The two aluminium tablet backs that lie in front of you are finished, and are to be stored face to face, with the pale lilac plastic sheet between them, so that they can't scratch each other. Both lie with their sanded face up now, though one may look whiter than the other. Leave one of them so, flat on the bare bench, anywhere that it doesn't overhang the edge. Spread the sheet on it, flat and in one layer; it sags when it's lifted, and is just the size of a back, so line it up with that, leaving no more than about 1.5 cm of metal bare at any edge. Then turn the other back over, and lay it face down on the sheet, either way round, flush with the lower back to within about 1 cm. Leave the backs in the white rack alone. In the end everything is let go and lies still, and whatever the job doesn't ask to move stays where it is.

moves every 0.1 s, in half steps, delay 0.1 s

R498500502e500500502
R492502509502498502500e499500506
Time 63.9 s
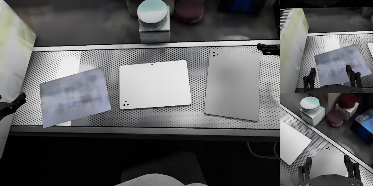C569 R575640338450558564577498563072e609644228 L387644304499558581600500502073e385634178

R482504519e500502512
R473508528503498507500e499502518
R461508536505496509500e498502522
R456512543505496509500e499502528
R449512550504496511500e498502534
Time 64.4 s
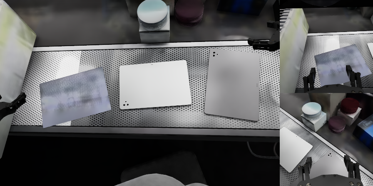C569 R569642345446554565576499565072e608644232 L387644304499558581600500502073e385634178

R444514553504498513500e498500536
R441516557504500513500e497500538
R439522558502500514500e497498542
R439526560500504514500e496496544
R442532563498508514500e498494544
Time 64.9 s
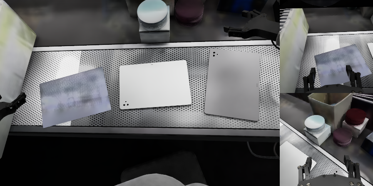C569 R555646359440544567576506564072e608644241 L387644304499558581600500502073e385634178

R447540560494510511500e496492546
R455550557490514510500e496490546
R464556555488518508500e496488544
R477568551487522504500e499484542
R490578547484524501500e499482540
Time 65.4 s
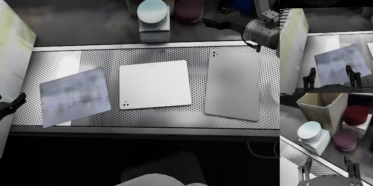C569 R544658374446543572584519552072e607642251 L387644304499558581600500502073e385634178

R505588540480526498500e497482540
R521592532479530494500e498482536
R535594520477530490500e498480534
R547594512478530486500e499480530
R560590505478532484500e499480528
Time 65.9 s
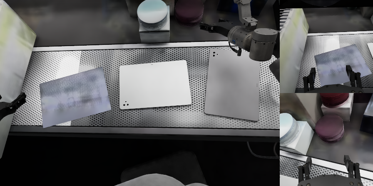C569 R549681382468559574595522523072e607638260 L387644304499558581600500502073e385634178

R566586495478532484500e500480524
R573578489481530482500e500480520
R574568483481526482500e501482518
R573556480483524483500e502484514
R566544481486522485500e502486513
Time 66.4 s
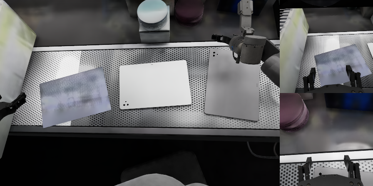C569 R567701379497574567599510493072e607633266 L387644304499558581600500502073e385634178

R554534481490518488500e502488511
R541522485492512490500e501490506
R524512492495508493500e501494504
R511502498e500498502
hold
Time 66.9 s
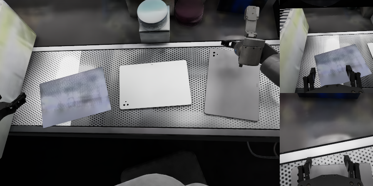C569 R577708375512579560598500481072e607631268 L387644304499558581600500502073e385634178

hold
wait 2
R500508500
R500514498
R500516498
R501512496
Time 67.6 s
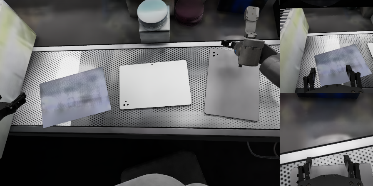C569 R577709376512579561598500481072e606631268 L387644304499558581600500502073e385634178

R500512498
R500512498
R501514496
R503514496
R500512498
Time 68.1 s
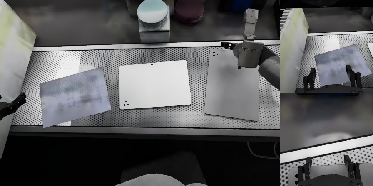C569 R577711375512579561598500481072e606632268 L387644304499558581600500502073e385634178

R500510498
R500510500
R500512500
R500512498
R500510498
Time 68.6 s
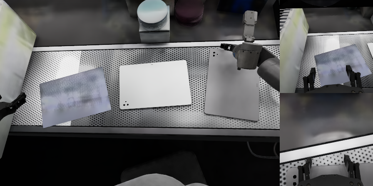C569 R577713375512579560598500480072e605633268 L387644304499558581600500502073e385634178

R500512498
R500514498
R500514498
R500510498
R500506500
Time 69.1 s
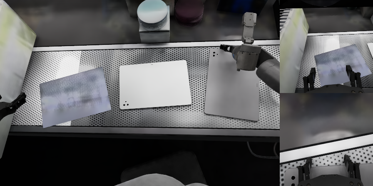C569 R577715375512579561598500480072e605634268 L387644304499558581600500502073e385634178

R500506498
R500506498
R501506496
R501506496
R501504496
R500504498
R500504498
R500504498
R501504496
R501504496
R501504496
R501504496
R497500491
R497496485
R494496477
R494496475500498502500
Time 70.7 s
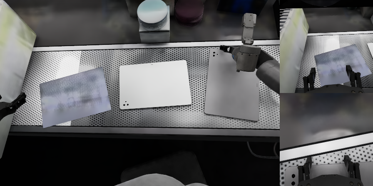C569 R577715374512579560598500480072e605633267 L387644304499558581600500502073e385634178

R492496474
R492496474
R490496474500498500500
R492496474
R492496474
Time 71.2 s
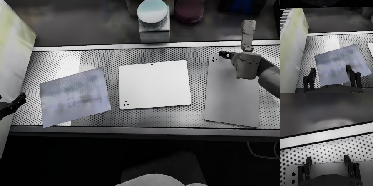C569 R575715367511579560598500482072e609631264 L387644304499558581600500502073e385634178

R492496474502498500500
R492496474
R492496474500496500500
R492496474
R492496474
